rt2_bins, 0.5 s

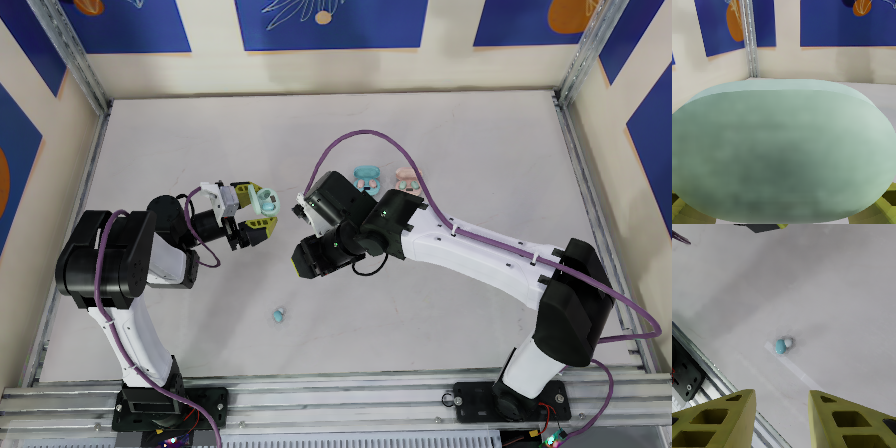R 208 51 169, 12 54 -83, 54 -74 -40, 26. L 340 132 145, 34 -94 1, -94 -34 -4, 58. Camera -179 -1 959, 51 0 -86, -2 -100 -2

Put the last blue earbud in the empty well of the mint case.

0 125 140 111 100 117 195 185 127 127 128 128 128 128 125
